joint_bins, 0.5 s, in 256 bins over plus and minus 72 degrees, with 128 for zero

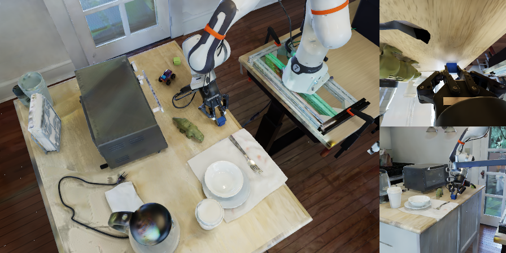R joints -31 23 12 -136 51 130 -151, 434 -6 22, 1 69 -72, -100 2 1, 32. Camera 898 475 1015, -29 -45 -85, -84 54 1

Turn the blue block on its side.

128 129 128 129 128 128 128 21
